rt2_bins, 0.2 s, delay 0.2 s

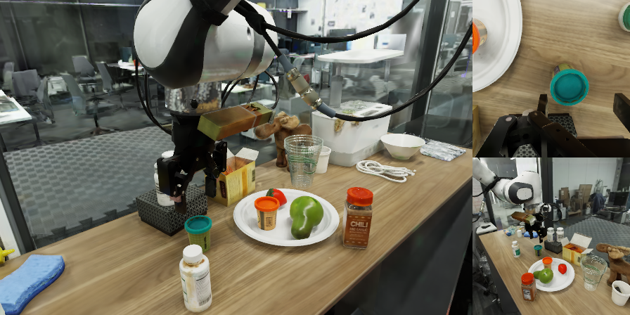R 670 131 103, 3 5 -100, -9 99 5, 67. Camera 289 432 376, 63 -68 -37, -74 -67 -4

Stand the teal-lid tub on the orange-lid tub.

0 128 128 128 128 128 129 50
